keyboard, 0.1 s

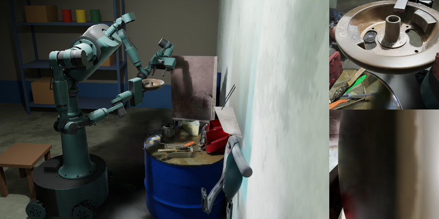R -107 490 1743, 57 -5 82, -1 -100 -6, 34. L -40 438 1865, -31 47 -83, -94 -1 34, 65. Camera 910, 0 34 94, 100 0 0

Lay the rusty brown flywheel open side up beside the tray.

R> f5 e1 x34 L> a3 f3 s4 i2 q1 l1 x2
